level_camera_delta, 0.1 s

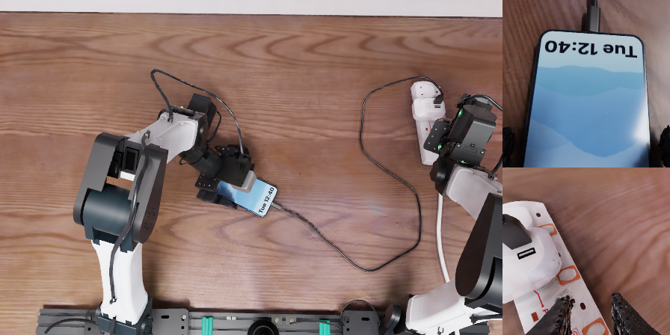R 443 834 379, 38 65 66, 90 -9 -43, 23. L -22 896 263, 59 76 -28, -42 -1 -91, 91. Camera 910, 0 95 33, 100 0 0

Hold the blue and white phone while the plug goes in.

R500501501500500500501 L500500500500500500501
